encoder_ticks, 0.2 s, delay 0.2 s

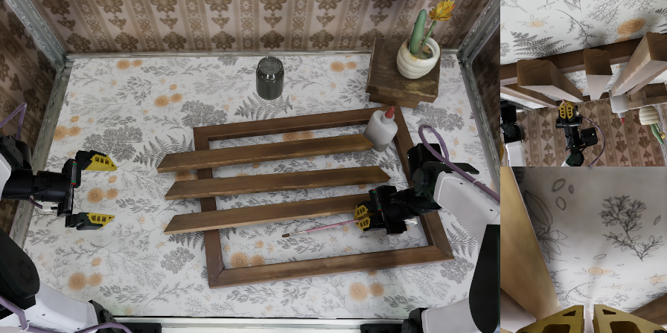R joints -3 93 49 -49 -36 74, 245 -221 41, -2 58 -81, -98 -16 -9, 3. L joints 28 99 71 -82 49 -54, 275 306 141, 14 -77 -62, 99 7 14, 93. Camera -5 -5 855, 43 3 -90, 1 -100 -3
2016,3103,2606,1485,1639,2890,3,2367,3170,2858,1119,2601,1433,93

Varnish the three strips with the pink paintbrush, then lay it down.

2012,3123,2581,1475,1616,2904,0,2367,3170,2858,1119,2601,1433,93
